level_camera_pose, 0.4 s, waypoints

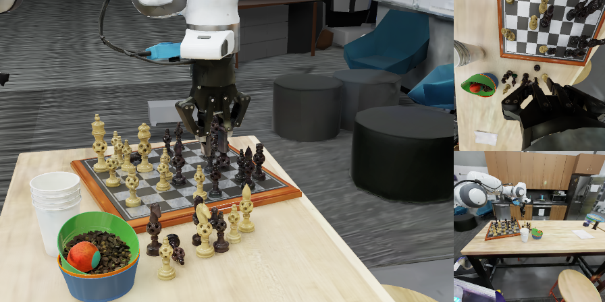R -23 343 962, 0 100 0, 85 1 52, 31. Camera 496, 0 34 94, 100 0 0
R494586490500600500585501552031

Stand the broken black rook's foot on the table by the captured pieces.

done
